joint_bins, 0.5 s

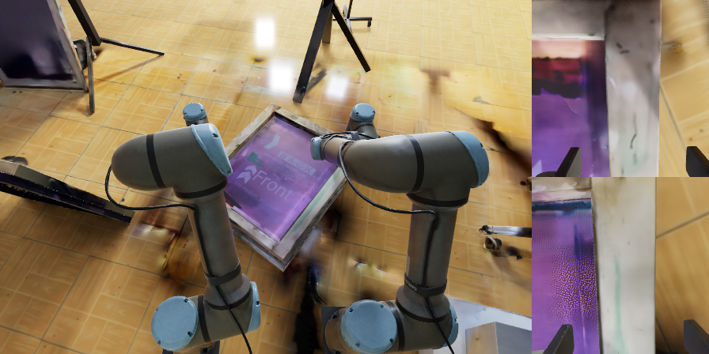R joints -83 -126 -100 -44 92 -317, 627 -287 135, -1 0 -100, -59 -80 0, 87. L joints -75 -127 -100 -43 88 231, 635 257 134, -1 0 -100, 60 80 -1, 87. Camera -110 -8 1224, 53 3 -85, 2 -100 -2

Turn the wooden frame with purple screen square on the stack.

128 136 131 117 128 128 255 128 136 131 117 128 128 254
